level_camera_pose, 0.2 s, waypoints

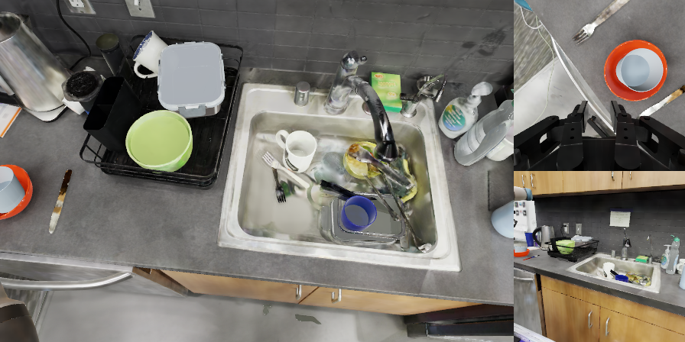R -626 540 241, -7 99 -9, 67 12 74, 28. Camera 753, 0 89 45, 100 0 0
R343635310493599491567512574028

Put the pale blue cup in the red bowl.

done
